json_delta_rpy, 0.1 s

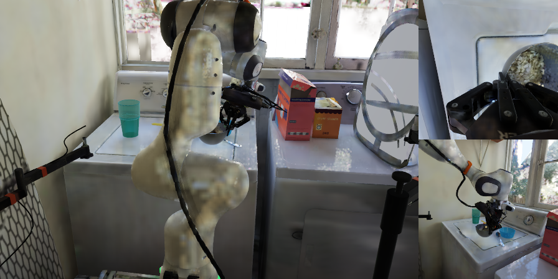R 590 -25 87, 2 27 -96, -3 96 27, 3. Camera -713 -146 578, 92 13 -37, 14 -99 0

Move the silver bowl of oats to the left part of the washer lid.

{"arm": {"position": {"x": -0.3, "y": -0.1, "z": -0.4}, "grip": 0.00}}
